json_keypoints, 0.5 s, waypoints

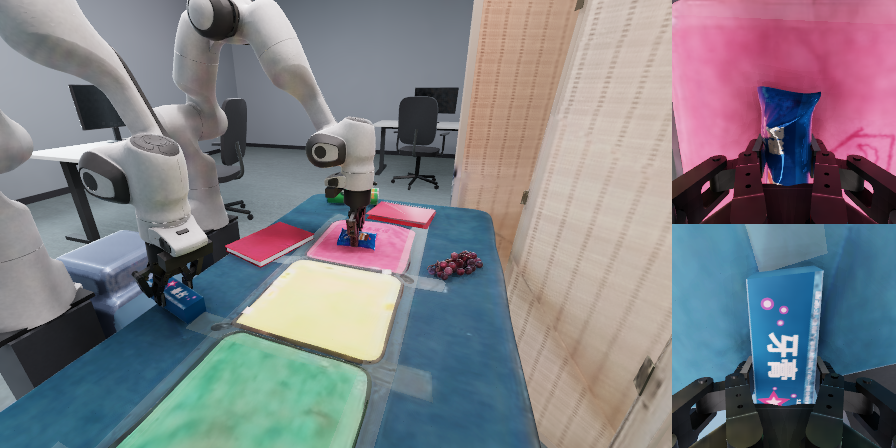R 256 -116 28, -20 5 -98, -24 -97 0, 46. L 534 280 31, 0 0 -100, -7 100 0, 33. Camera 786 -492 425, -35 85 -40, 93 38 0
{"right": {"points": [280.8, -122.0, 145.5, 264.3, -84.1, 28.1, 248.3, -148.2, 28.3]}, "left": {"points": [533.5, 280.0, 151.3, 532.2, 306.2, 31.2, 535.7, 253.4, 31.3]}}

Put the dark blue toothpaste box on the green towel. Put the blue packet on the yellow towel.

{"right": {"points": [279.4, -122.8, 196.5, 258.2, -104.4, 79.1, 251.9, -129.7, 79.2]}, "left": {"points": [532.9, 279.8, 202.5, 531.5, 306.3, 82.5, 535.0, 253.1, 82.5]}}
